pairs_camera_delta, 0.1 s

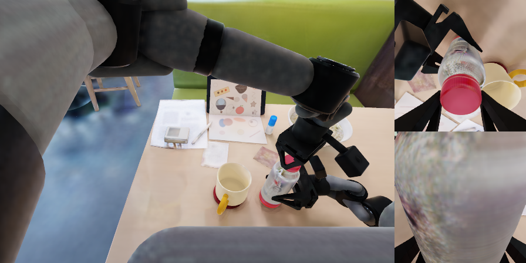R 209 153 537, -100 7 7, 0 -71 71, 61. L 220 68 459, -2 71 71, -78 43 -45, 41. Base. Camera 565, 0 -70 -72

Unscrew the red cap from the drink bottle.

R: position x=+0 y=+1 z=+0 grip=-40 | L: position x=+3 y=-1 z=-2 rotation rx=+0.2 ry=-12.2 rz=-14.0 grip=-41 | base forward=+0 left=+0 turn_left=+0.0
